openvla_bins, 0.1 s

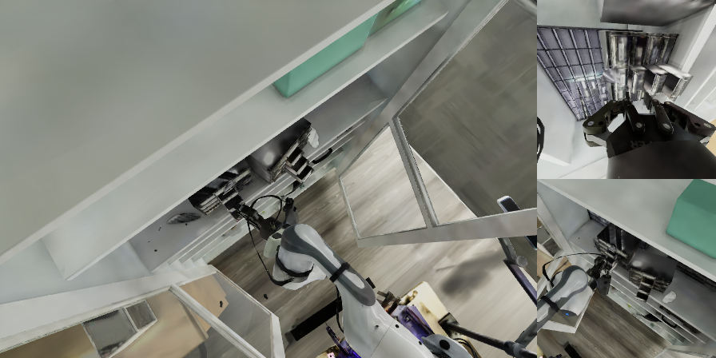R -97 100 974, -78 -43 45, 20 51 84, 37. Camera 1124, 0 -24 -97

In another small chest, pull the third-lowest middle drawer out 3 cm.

136 135 114 128 128 128 226
